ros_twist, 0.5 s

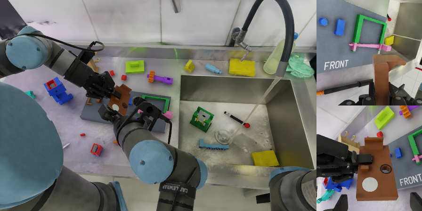R 343 185 444, 63 45 -63, -15 -73 -67, 87. L 422 214 423, -16 -73 -66, 18 -68 71, 17. Camera 73 10 1020, 47 8 -88, 9 -100 -4

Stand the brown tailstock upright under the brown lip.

right_twist: {linear: {x: 0.014, y: 0.011, z: -0.013}, angular: {x: 0.00, y: 0.00, z: 0.00}}
right_gripper: {position: 0.087}
left_twist: {linear: {x: 0.000, y: 0.000, z: 0.000}, angular: {x: 0.00, y: 0.00, z: 0.00}}
left_gripper: {position: 0.000}
